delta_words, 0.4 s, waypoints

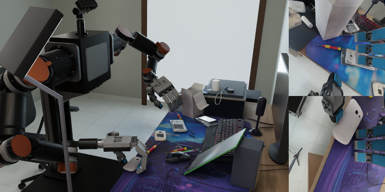R -60 742 1131, 12 99 -11, -82 17 55, 49, tips -99 -59 140, -110 -127 142, -79 -137 136, -53 -153 133. L 130 663 1622, 37 90 24, 76 -14 -64, 57, tips -101 59 139, -109 131 141, -82 147 140, -51 156 134. Camera 754, 0 34 94, 100 0 0

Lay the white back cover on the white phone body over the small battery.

R right 1 up 27 away 2 tipaway 0 close 1t500500500i500500500 L right 0 tipaway 0 open 1t501501500i500500500m500500500r500500500
